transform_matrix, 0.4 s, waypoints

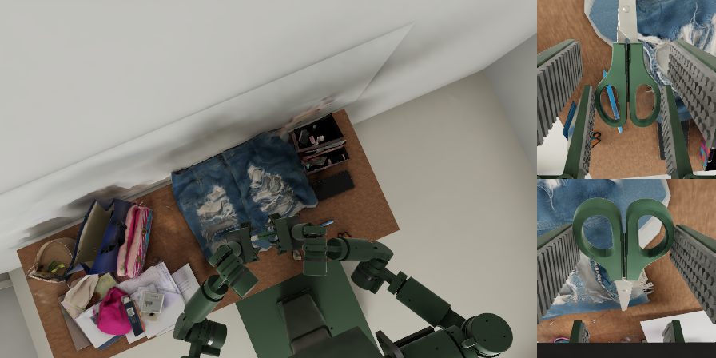R 426 -21 175, 6 31 -95, -99 17 -1, 58. L 434 34 207, -3 -22 -98, 98 -18 1, 53. Camera 484 -30 1458, 9 -4 -100, -40 -92 0
right matrix: -0.156 -0.986 0.061 0.426 -0.936 0.168 0.308 -0.021 -0.314 -0.009 -0.949 0.175; gripper: 0.058
left matrix: 0.173 0.984 -0.032 0.434 0.961 -0.176 -0.216 0.034 -0.218 0.006 -0.976 0.207; gripper: 0.053

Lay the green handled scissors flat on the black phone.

right matrix: -0.159 -0.985 0.063 0.427 -0.936 0.171 0.308 -0.028 -0.314 -0.010 -0.949 0.185; gripper: 0.052
left matrix: 0.172 0.985 -0.031 0.435 0.961 -0.175 -0.216 0.039 -0.218 0.007 -0.976 0.225; gripper: 0.056
